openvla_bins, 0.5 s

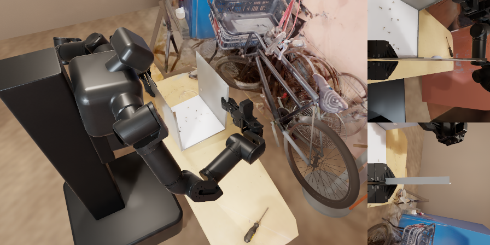R 193 -107 1208, -43 -56 71, 88 -42 20, 3. L -152 -142 1290, 43 90 2, -88 43 -21, 3. Camera 1114, 0 -64 -77

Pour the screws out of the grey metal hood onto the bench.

138 129 107 136 146 123 0 144 133 128 136 145 123 0
